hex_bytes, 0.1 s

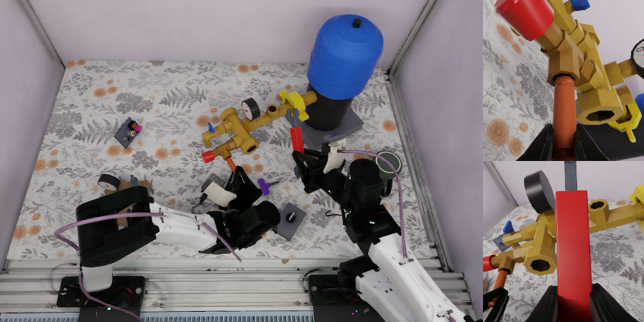R 169 731 434, -57 23 79, 81 29 50, 18. L 21 809 424, -8 15 98, 49 -86 17, 13. Camera 956, 3 87 49, 100 -4 0

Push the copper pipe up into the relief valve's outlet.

800800800800800800FFF800800800800800800FFF
